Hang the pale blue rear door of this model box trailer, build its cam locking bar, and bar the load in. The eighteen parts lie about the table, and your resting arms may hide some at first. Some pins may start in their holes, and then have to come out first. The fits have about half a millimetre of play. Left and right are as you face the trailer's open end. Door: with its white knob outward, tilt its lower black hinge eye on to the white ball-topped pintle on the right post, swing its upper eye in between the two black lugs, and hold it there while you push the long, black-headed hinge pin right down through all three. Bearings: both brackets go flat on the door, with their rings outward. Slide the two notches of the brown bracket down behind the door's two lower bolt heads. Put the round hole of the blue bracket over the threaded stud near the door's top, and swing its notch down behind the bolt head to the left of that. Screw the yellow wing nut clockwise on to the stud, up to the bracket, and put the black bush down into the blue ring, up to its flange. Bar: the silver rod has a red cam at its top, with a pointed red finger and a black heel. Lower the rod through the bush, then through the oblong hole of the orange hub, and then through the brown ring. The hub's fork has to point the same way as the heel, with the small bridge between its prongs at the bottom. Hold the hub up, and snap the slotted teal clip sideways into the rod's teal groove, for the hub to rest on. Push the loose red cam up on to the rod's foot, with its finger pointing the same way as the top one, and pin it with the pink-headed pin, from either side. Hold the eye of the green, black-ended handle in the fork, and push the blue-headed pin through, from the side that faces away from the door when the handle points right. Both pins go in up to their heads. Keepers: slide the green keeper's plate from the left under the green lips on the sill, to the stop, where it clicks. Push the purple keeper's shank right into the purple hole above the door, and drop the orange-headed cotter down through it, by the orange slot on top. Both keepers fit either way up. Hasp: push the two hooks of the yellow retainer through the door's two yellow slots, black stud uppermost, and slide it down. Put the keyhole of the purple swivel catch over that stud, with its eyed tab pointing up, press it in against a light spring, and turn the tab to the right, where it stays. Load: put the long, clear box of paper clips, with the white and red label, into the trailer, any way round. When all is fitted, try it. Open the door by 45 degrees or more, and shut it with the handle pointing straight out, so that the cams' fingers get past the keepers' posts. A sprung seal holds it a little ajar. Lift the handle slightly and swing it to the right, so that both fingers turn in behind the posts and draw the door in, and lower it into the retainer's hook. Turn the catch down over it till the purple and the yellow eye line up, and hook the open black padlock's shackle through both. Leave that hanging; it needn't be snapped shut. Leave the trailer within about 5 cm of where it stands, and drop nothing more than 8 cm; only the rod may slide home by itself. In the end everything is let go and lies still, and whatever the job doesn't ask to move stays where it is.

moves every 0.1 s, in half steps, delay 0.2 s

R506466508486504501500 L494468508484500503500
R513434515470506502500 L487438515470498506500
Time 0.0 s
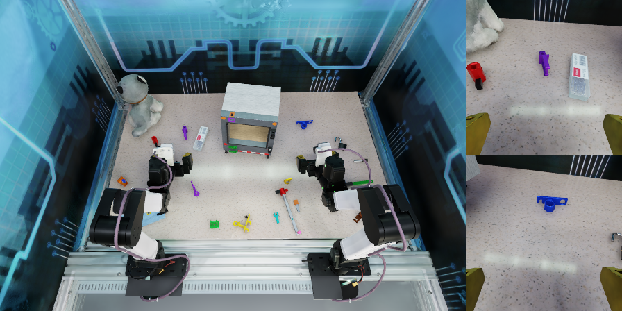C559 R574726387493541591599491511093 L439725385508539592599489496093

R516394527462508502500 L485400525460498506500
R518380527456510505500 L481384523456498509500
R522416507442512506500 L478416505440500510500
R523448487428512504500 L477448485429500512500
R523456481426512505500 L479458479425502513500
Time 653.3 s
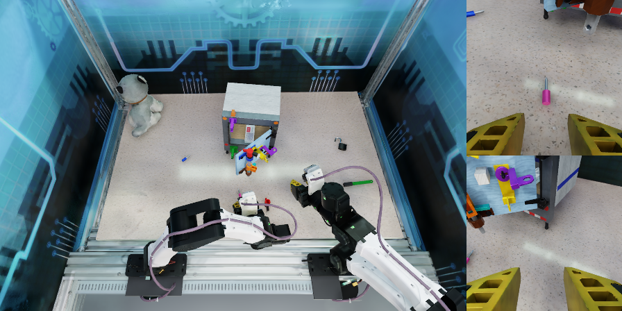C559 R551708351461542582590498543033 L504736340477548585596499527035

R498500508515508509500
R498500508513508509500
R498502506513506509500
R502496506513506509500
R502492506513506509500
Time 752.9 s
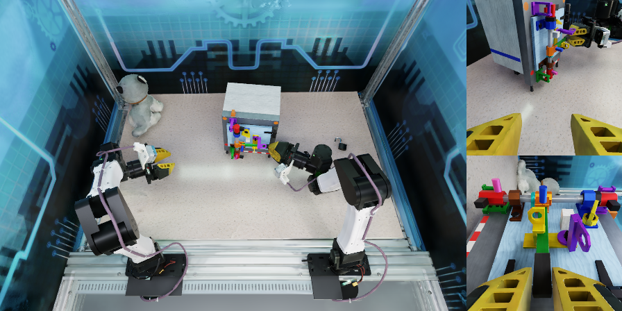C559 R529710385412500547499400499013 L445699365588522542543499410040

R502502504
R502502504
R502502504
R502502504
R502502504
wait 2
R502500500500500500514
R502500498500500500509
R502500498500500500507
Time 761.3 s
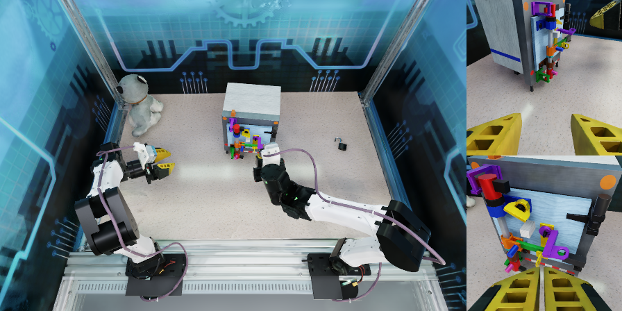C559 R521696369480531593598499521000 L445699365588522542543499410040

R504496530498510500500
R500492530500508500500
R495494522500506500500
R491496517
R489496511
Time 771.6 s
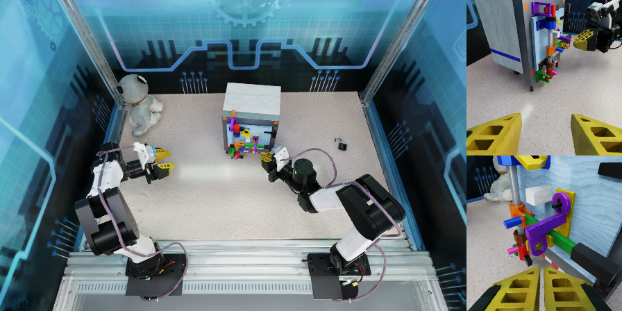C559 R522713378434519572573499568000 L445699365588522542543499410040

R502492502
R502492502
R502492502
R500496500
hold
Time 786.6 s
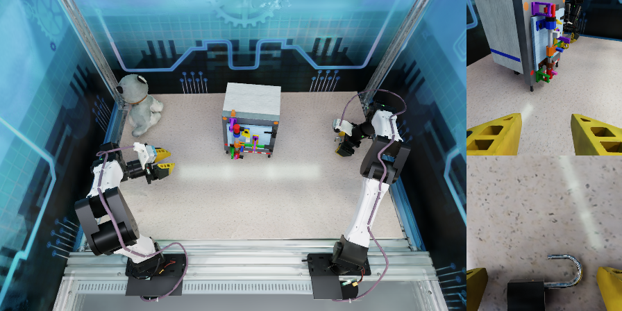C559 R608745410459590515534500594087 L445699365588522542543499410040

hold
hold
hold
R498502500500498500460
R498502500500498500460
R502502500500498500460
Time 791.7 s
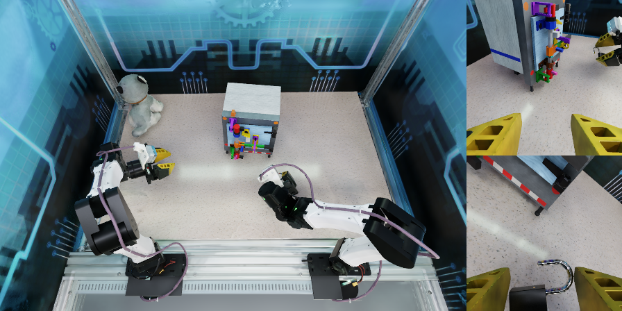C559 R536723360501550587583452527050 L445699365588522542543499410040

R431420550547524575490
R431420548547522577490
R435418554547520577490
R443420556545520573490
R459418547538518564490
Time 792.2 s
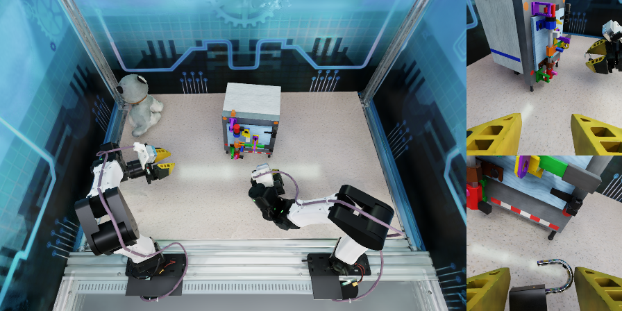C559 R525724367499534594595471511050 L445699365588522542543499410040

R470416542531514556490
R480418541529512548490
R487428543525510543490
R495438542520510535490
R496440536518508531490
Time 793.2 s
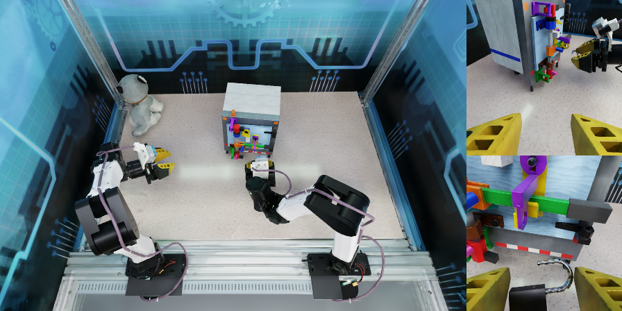C559 R521721377501523597599489502050 L445699365588522542543499410040

R483448519515500523490
R483446517515500523490
R483444517516500525490
R483444517516500525490
R487450515513500523490
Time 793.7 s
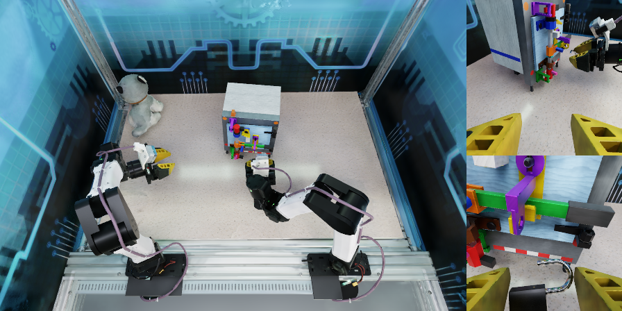C559 R521721378501523597599489502050 L445699365588522542543499410040

R493460508511500517490
R496472504507500514490
R498478502505500510490
R498482500504500506490
R500486500502500506490
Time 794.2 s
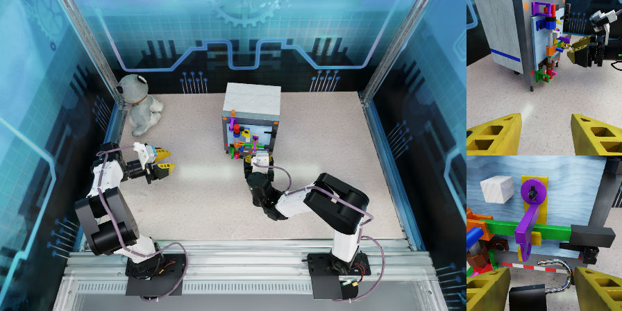C559 R519716380499518598600496501050 L445699365588522542543499410040

R500486500
R500490500
R500496500
hold
R502506500
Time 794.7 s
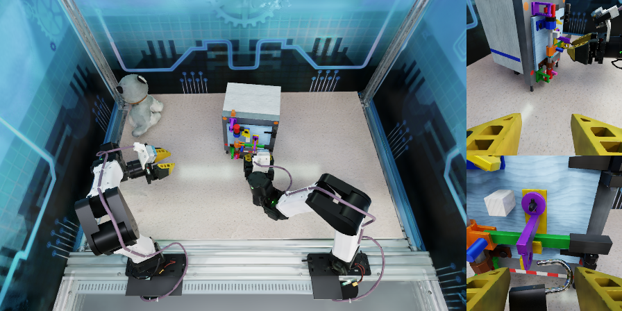C559 R519714380499517599600500501050 L445699365588522542543499410040

R502506500
R500506500
R500506498
R500506498
R500504498
R500504498
R500504498
R498504504
R496504508498498496490
R491502509
R486504507
R488506503
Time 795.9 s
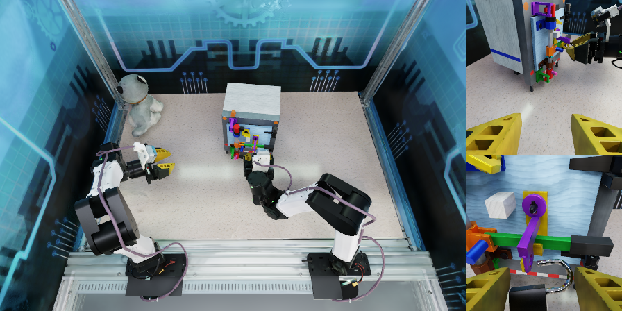C559 R519713380498517599600500502050 L445699365588522542543499410040

R492512500
R494516498498498494490
R496516498498498496490
R496516498498498496490
R494516498498498496490
R496516498
R496516498
R498514500
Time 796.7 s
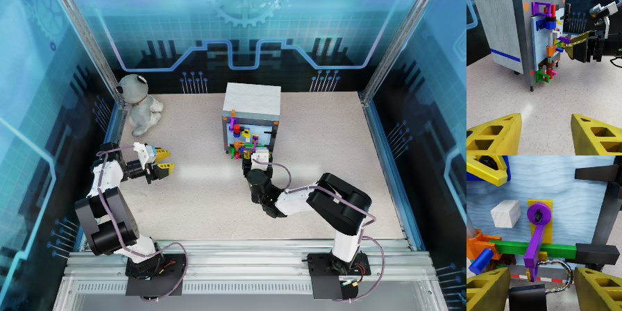C559 R518712381498517599600501502050 L445699365588522542543499410040

R498508500
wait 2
R496502500
R490502501
R486502501
R484502501
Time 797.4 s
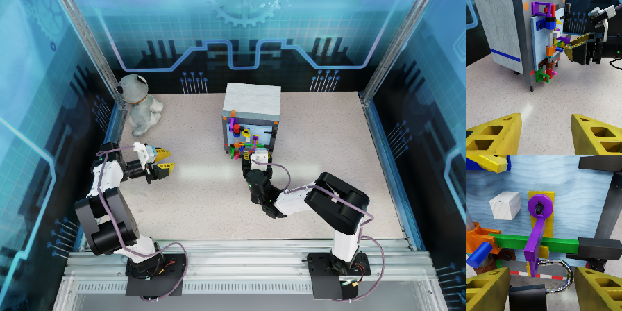C559 R517714381498517598600500502050 L445699365588522542543499410040

R482502499
R478502499
R478502499
R478502499498494498490
R478502499498492498490
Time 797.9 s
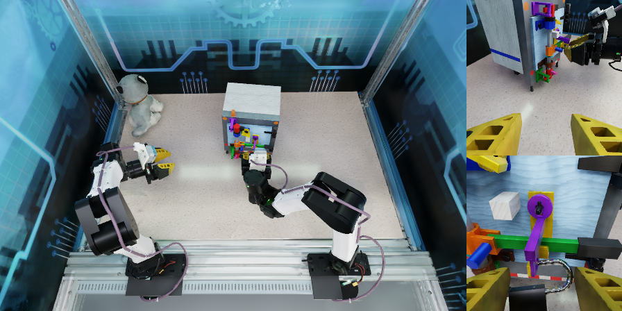C559 R517714381502516599600499498050 L445699365588522542543499410040

R478502499498492500490
R478502499496492500490
R478502499496492500490
R478502499496490500490
R478502499498490500490
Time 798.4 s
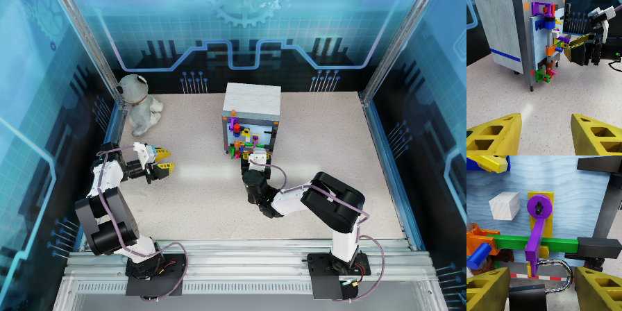C559 R517714381503516599600498497050 L445699365588522542543499410040

R478502499498490500490
R478502499498490500490
R478502499498490502490
R478502499498490502490
R478502499498490502490
R488502501498492500490
R498500502498492500490
R498500502498492500490
R504500500498492502490
R506500498498492502490
R508500498498492502490
R512500495498492502490
R516498495498492500490
R510500493496492500490
R504500494496494498490
R502498494498494498490
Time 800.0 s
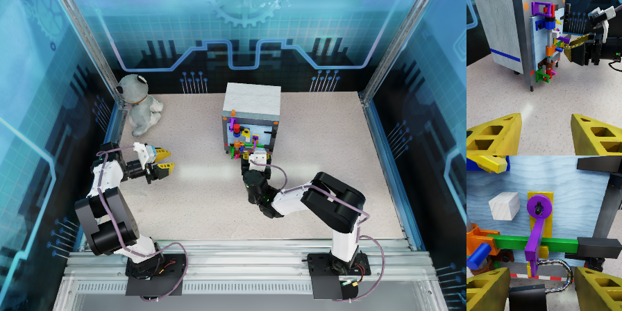C559 R517714381502516599600499498050 L445699365588522542543499410040

R502498494498494498490
R502498494498494498490
R502498494498494498490
R502498494498494498490
R502498494498494498490
R502498494498494498490
R502500494
R502500496
R508500498
R514498499500506498490
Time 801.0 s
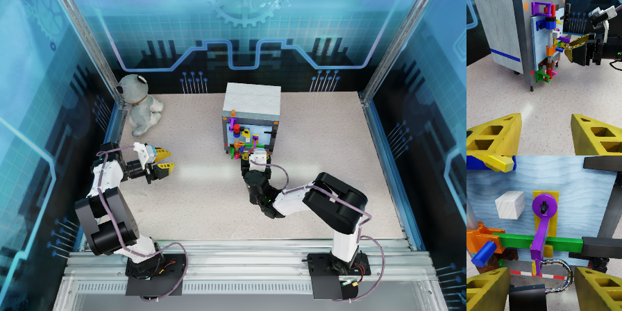C559 R516714381498517598600499502050 L445699365588522542543499410040

R514498499500508500490
R512498499500508500490
R510498501500506500490
R510498501502506500490
R502498502502502502490
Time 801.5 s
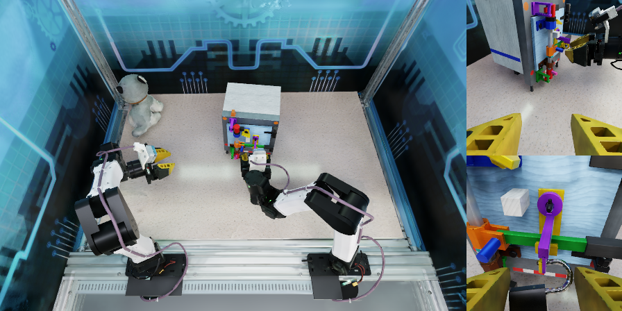C559 R516714380496518598600498504050 L445699365588522542543499410040

R496498502502500502490
R492498502
R486500501504494496490
R480500501503488490490
R482500503503484482490
R484502505503480478490
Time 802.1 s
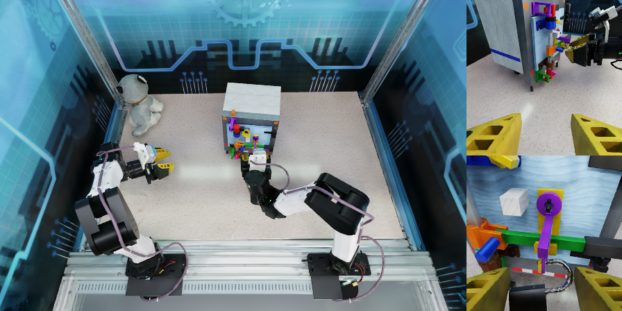C559 R516714380497518598600495504050 L445699365588522542543499410040

R484502503503478476490
R486502503502476474490
R486502501500474472490
R486504499500472472490
R486504499500474472490
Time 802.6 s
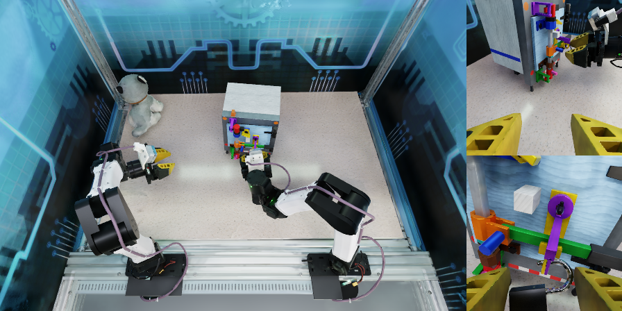C559 R516714381492518598598482511050 L445699365588522542543499410040

R486504499498474470490
R486506499498474470490
R486506499496474468490
R488506499496474470490
R488506497496474470490
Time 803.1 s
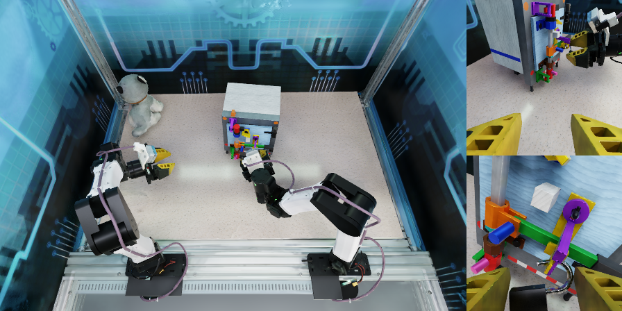C559 R515714381484521596591466523050 L445699365588522542543499410040

R488506499499478478490
R488504499499484486490
R488504499500488492490
R488504501498490496490
R490502501498492498490
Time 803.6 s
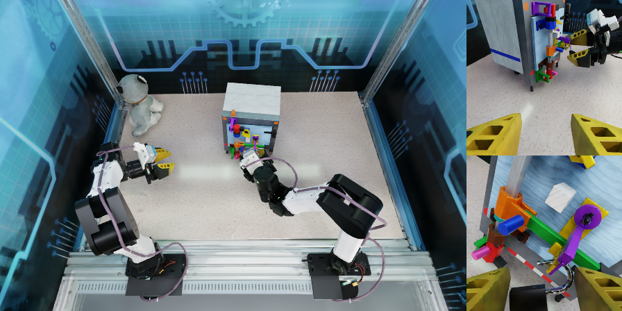C559 R515715380479525594583454531050 L445699365588522542543499410040

R492500502500494500490
R494498502
R496498502
R496498502
R498498502
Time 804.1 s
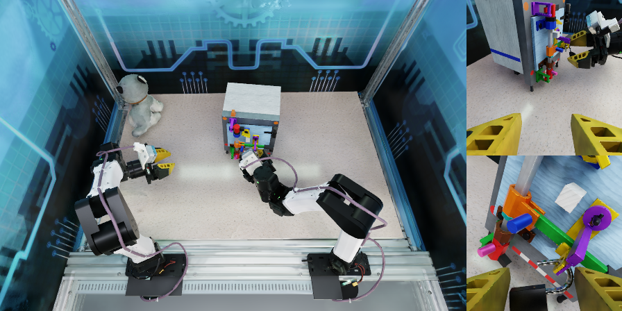C559 R514715380476527593581452534050 L445699365588522542543499410040

hold
hold
hold
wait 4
R502498504500502500524
R504500504500502500524
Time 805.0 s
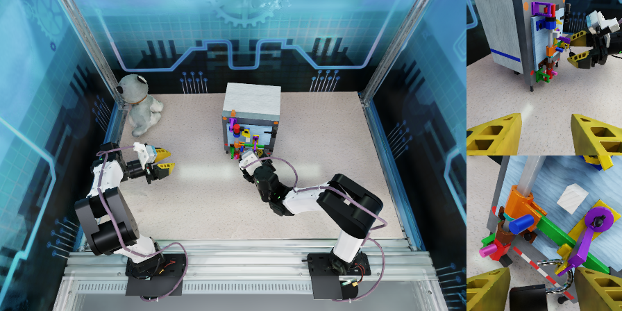C559 R514715380475527593581453535050 L445699365588522542543499410040

R504500504500502500522
hold
R494500496
R494500496
R494500496
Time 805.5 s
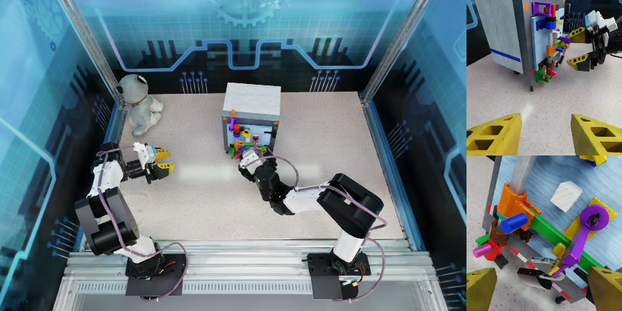C559 R515715381476527593581453534073 L445699365588522542543499410040

R494500496
R494500496
hold
hold
hold
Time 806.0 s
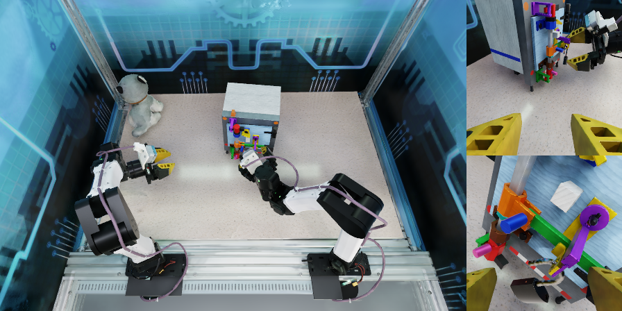C559 R515715381476527593581453534073 L445699365588522542543499410040

hold
R499498490
R499496482
R502494474
R510492471
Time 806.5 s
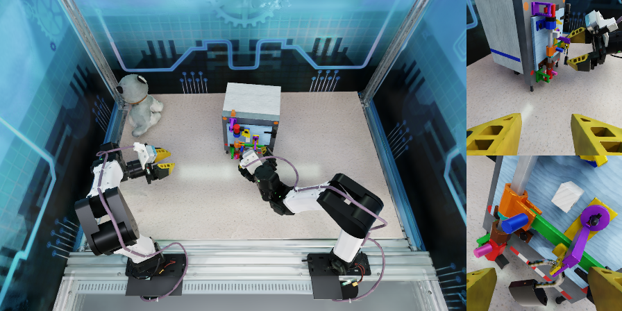C559 R514715380475527593581453535073 L445699365588522542543499410040

R524488460
R531490454
R531496452498506498500
R531500458496506496500
R532506466496506496500
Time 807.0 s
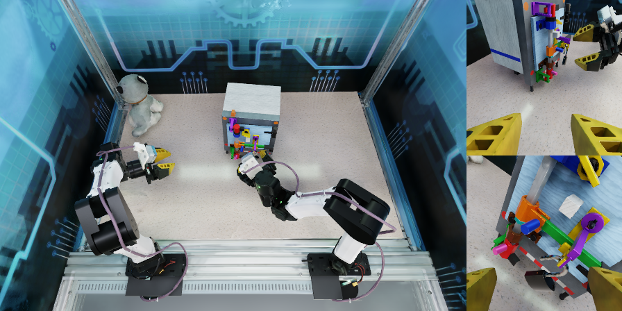C559 R513712374473525593581453536073 L445699365588522542543499410040

R530510470496508494500
R528510474496508496500
R526512474496508494500
R529510476496508496500
R529510476496508496500
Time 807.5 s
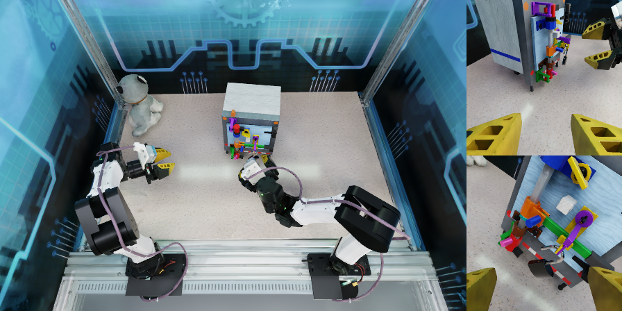C559 R514710369472524593581453536073 L445699365588522542543499410040

R529510480496506496500
R527512486496506496500
R523514491496506496500
R522516493496506494500
R522516493496506494500
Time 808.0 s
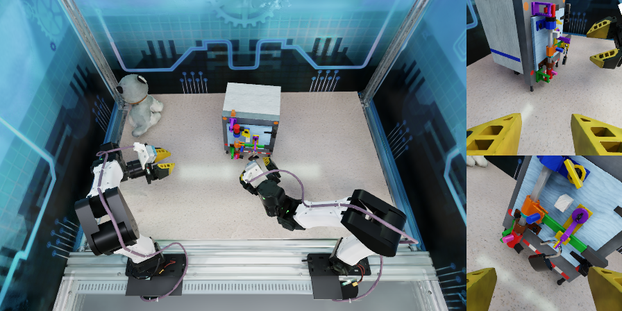C559 R515709366473524593581453536073 L445699365588522542543499410040

R522516493496506494500
R518512493496506496500
R512506495
R506502498
hold
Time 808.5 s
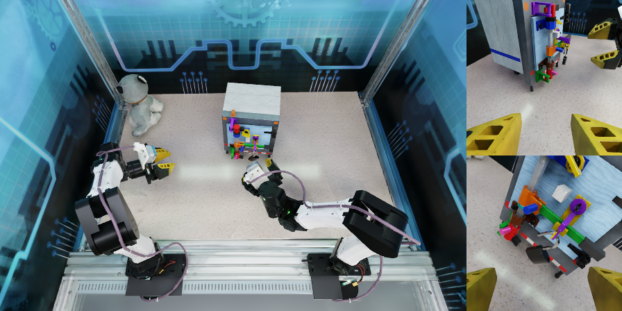C559 R518711365475527593581452535073 L445699365588522542543499410040

hold
hold
hold
hold
hold
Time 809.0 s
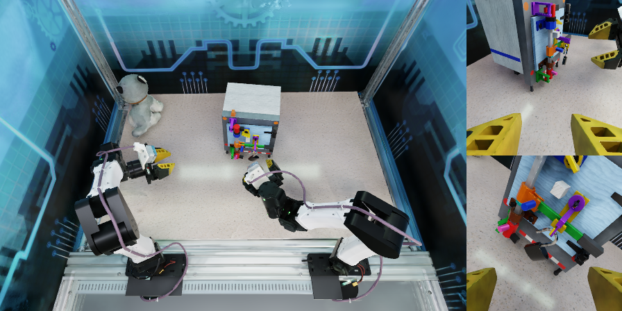C559 R518711365476527593581452534073 L445699365588522542543499410040

hold
hold
hold
hold
hold
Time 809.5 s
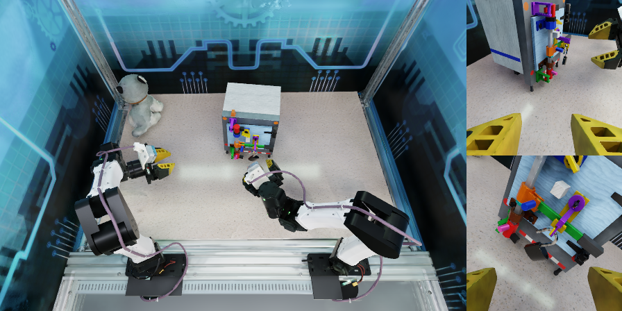C559 R518711365476527593581452534073 L445699365588522542543499410040

hold
hold
hold
hold
